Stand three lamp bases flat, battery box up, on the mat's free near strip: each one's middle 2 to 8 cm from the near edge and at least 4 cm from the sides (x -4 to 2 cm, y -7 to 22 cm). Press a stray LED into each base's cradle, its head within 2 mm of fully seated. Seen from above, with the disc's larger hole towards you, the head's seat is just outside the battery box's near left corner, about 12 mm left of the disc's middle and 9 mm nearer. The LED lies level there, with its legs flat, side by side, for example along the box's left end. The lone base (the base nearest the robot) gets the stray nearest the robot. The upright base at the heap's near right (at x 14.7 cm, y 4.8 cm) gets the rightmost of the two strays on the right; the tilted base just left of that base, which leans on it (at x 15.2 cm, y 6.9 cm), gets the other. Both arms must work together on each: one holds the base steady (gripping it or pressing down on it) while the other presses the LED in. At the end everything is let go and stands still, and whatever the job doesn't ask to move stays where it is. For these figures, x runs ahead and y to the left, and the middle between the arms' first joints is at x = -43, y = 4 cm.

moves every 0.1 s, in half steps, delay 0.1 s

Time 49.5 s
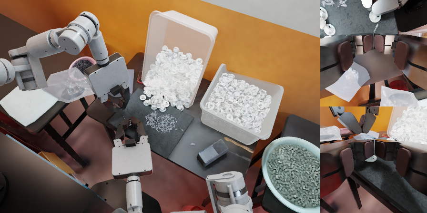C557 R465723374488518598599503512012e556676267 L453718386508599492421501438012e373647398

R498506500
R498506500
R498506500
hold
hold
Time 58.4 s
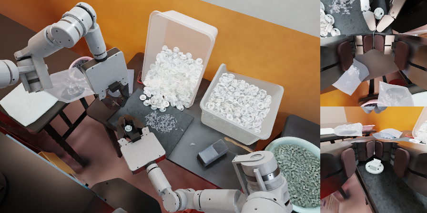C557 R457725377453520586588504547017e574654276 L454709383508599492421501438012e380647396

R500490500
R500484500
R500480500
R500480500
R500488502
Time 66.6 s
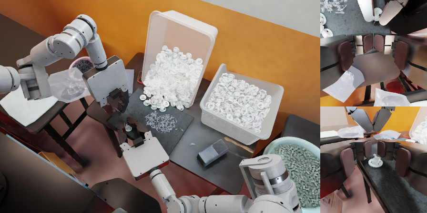C557 R460722370453519586588506547023e578653273 L453716380509599492424501435012e378654392

R500492502 L500508498
R500486500 L500506500
R500482498
R503482496
R516490491500500500487 Le506510491
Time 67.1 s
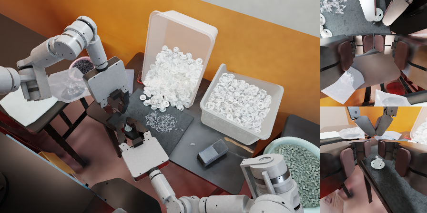C557 R459720369452519586588507547027e579652272 L454717380509599491424501435012e378655392

R527500486500500500487 Le506510491
R529506487
R523510486
R514514492
R504516499
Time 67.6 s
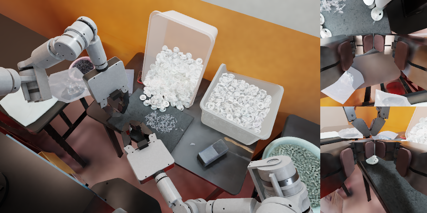C557 R465720367453519586588506547011e582651271 L453718380509599492424501435012e379656391

R500514500
R500512500
R500508500
R500506500
R500504500 Le506508491
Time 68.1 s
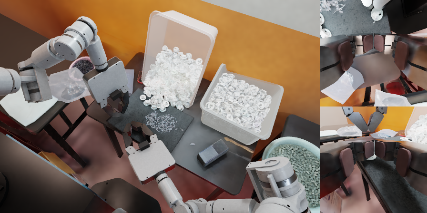C557 R466723367453519586588506547012e582652270 L453718380509599492424501435012e379657391

R500504498 Le506508491
hold
hold
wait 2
L510502492
L517506485502502500500
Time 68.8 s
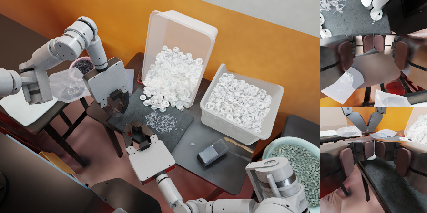C557 R466723367453518586588506547012e582652270 L454717379509599492424502435012e380657389

L524508478502506500500
L527514472500508500500
L527520476500510500500
L522526480500512500500
L512522488500506500500e512520480
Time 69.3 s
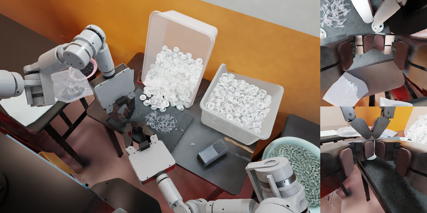C557 R466723367453518586588506547012e582652270 L461722373509599492419502441012e385658386

L503516494e508522479
L501514494
L500512498
L500510500
L500510502
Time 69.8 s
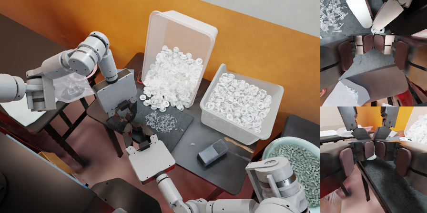C557 R466723367453518586588506547012e582652270 L462725372509599491419502442012e386662383

L498510502
L498508502e502516486
L498508502e503516484
L498506498
L498504502
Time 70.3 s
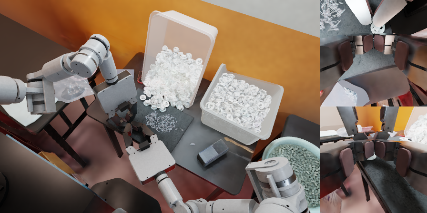C557 R466723367453518586588506547012e582652270 L461728373508599492419502442012e385664382

L497504504
L497504504
L497502504
hold
Le504508489
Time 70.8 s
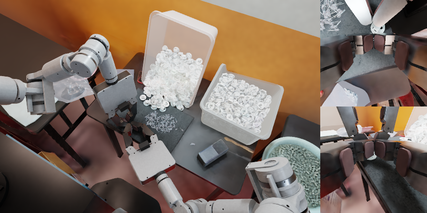C557 R466723367453518586588506547012e582652270 L461728373509599491418502442012e385664382

L498488502e510504492
L498476502
L494468509
L489462516
L484466523
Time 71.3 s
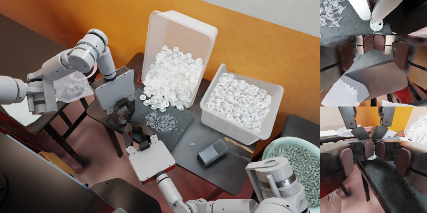C557 R466723367453518586588506547012e582652270 L459722375508599491418501442012e386663382

L481470529
L486480524
L491490515
L495496507
Le495494507
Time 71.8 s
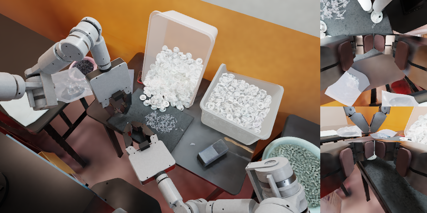C557 R466723367453518586588506547012e582652270 L456718380508599491419502442012e385660385

hold
hold
hold
hold
R511478498 L514482502500494498540
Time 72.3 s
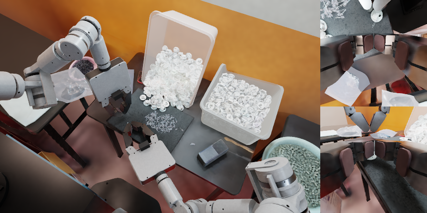C557 R466723367453518586588506547012e583650270 L455718380508599491419502442012e385659386

R523454496 L530462505500490498540
R556456492498502498500 L545466508499472492527
R584462486 L555474512500454486516
R594474484501502496500 L557482510500452486500
R598484485 L563486511500454486500e510504492
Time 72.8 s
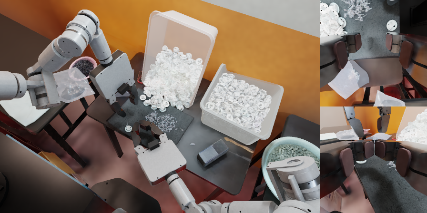C557 R481714363454520587589506546012e593639265 L467710383519598497442508419069e389658384

R598490485499502496500 L565492510500456488500e509500494
R600494485 L565494514502456488500
R599496483500504498500 L567496514502456488500
R600500483501504496500 L565500514500456488500
R588504485 L565500514500454486500e517504485
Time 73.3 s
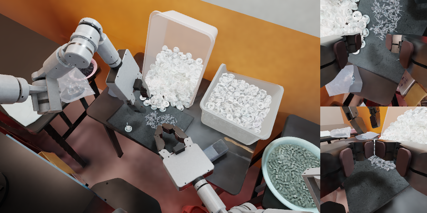C557 R506713358456522587589505545012e603625256 L485708388531595509485514402068e394660379

R577506489499502496500 L563504511500454486500e517502485
R552512491 L556508514502452488500
R533514496 L556508514500450488500
R516516499 L551510509500450486500
R504514501 L545514510500446486500
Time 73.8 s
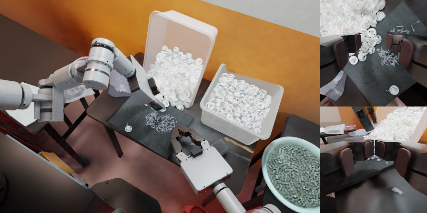C557 R519716356457523587590503543012e606619252 L501709393535590526535513407068e400663371

R500510500 L533516506500450486500e522508465
R500508500 L524514502502456488500e519504473
L517520505501476494500
L516524503
L508520503
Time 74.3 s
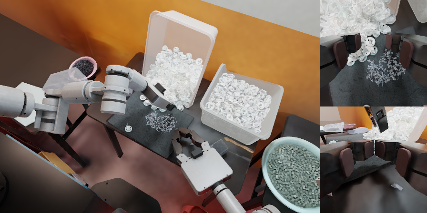C557 R519718356457523587590503544012e606621253 L509714394533587537563509423068e405665363

L502516502
L500512500
L498510500
L500504500
hold
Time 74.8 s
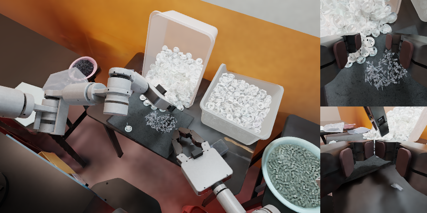C557 R519718356457523587590503544012e606621253 L509716394533587537563509423068e404666363

hold
hold
L498502500500500500460
L498502500500500500460
L498504500500500500480
L498506500500500500485
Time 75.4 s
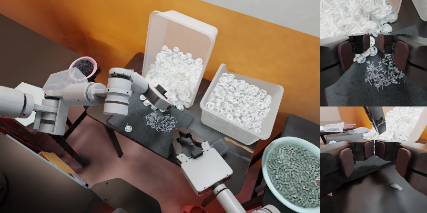C557 R519718356457523587590503544012e606621253 L508717394533587537563509423014e404666363

L496508497
L496508497
L496510497
L494510497
L496518499
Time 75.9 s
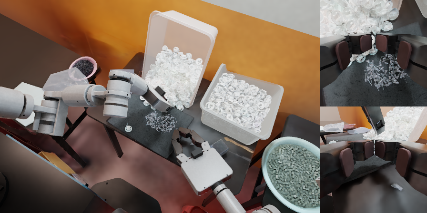C557 R519718356457523587590503544012e606621253 L507719394533587537563509423011e403668363

L498524500
L498524500
L498524500
L498518500
L498514500e497512485
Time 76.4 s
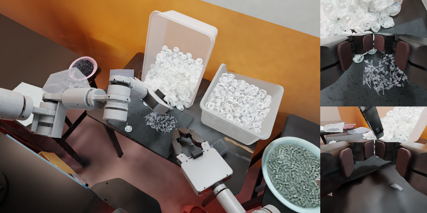C557 R519718356457523587590503544012e606621253 L508724393533587537563508423012e401670362

L498510500e499512484
L498508498
L503504492498502500500
L507502485496506497500
L511502484494510497500
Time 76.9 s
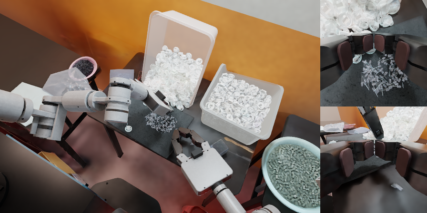C557 R519718356457523587590503544012e606621253 L509726392535587535561508421012e400672361

L517502483494512497500
L522500490493512495500
L527500497493514495500
L528500501492514497500
L527500499491514496500
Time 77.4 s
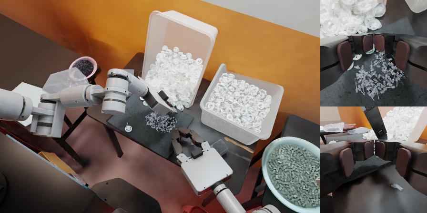C557 R519718356457523587590503544012e606621253 L516725389542587524550500413012e398671363

L527498497491512494500
L525500494493512495500
L524500490492514497500
L522500492492512497500e493482527
L518500493494508497500e491484527
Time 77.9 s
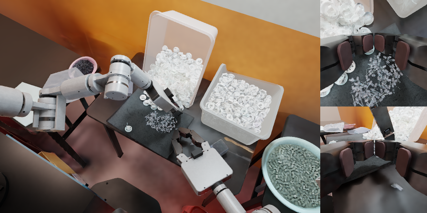C557 R519718356457523587590503544012e606621253 L524725387549586511539490408012e398669367

L511502496496508497500
L507496497
L500492500
L498486500
L498482500e499484516
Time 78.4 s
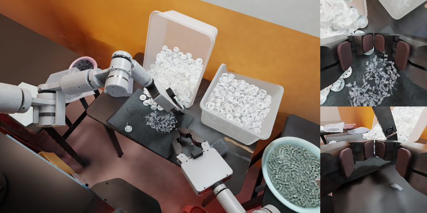C557 R519718356457523587590503544012e606621253 L524724386549587508535488407012e398665370

L500480502501496504500e511474516
L499476506503492507500
L499476506501482514540
L498478510502474523540
L502490511504474523524
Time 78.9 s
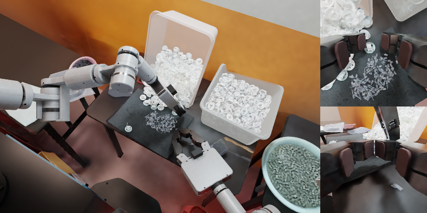C557 R519718356457523587590503544012e606621253 L523719388537592515549494413052e406655371

L500504510504474525513e566380504
L501510506501484516500e535404520
L500500522505494505500
L497506504
hold
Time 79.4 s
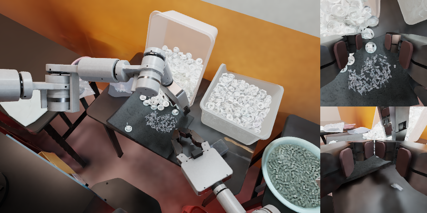C557 R519718356457523587590503544012e606621253 L524721389524595520560501420064e417638370

hold
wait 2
L495504503500498500472
L489508506500496500472
L487516504
L487524504500496500500e496530487
